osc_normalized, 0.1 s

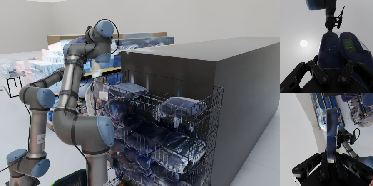R 413 85 1567, 23 95 -23, -25 -17 -95, 19. L 434 214 1504, 0 -53 85, 93 -31 -19, 87. Camera -279 -1003 1648, 69 65 -31, 68 -73 0

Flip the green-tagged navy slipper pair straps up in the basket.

[0.000, 0.000, 0.000, 0.000, 0.000, 0.000, 0.99, 0.001, 0.003, -0.009, 0.000, 0.000, 0.000, -0.09]
